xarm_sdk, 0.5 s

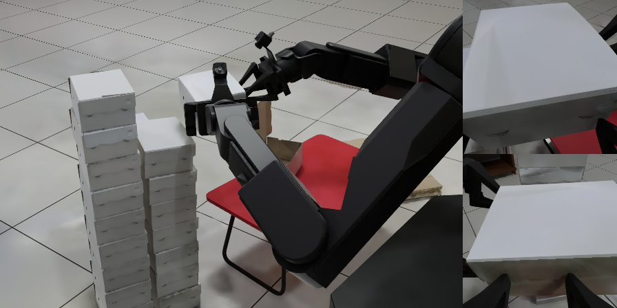R 507 147 350, 45 81 -37, 87 -49 -1, 45. L 498 238 335, 73 -58 -37, -62 -78 1, 100. Camera -272 1057 871, 58 -65 -49, -75 -66 -1
right.set_servo_cartesian([506.7, 147.5, 350.4, -178.2, -68.0, 58.8])
right.set_gripper_position(380)
left.set_servo_cartesian([497.9, 238.1, 334.7, 178.7, -68.2, -37.3])
left.set_gripper_position(850)

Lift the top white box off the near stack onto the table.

right.set_servo_cartesian([474.5, 88.2, 351.3, -178.2, -68.3, 55.6])
right.set_gripper_position(372)
left.set_servo_cartesian([466.7, 170.0, 344.7, 179.7, -69.5, -42.8])
left.set_gripper_position(849)
